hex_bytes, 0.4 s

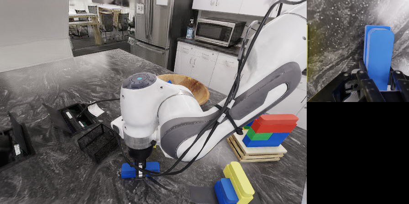R -20 484 270, 0 100 0, 8 0 -100, 32. Camera 496, 3 58 81, 100 -5 0

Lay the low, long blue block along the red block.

7FE8017F6800800800FFE
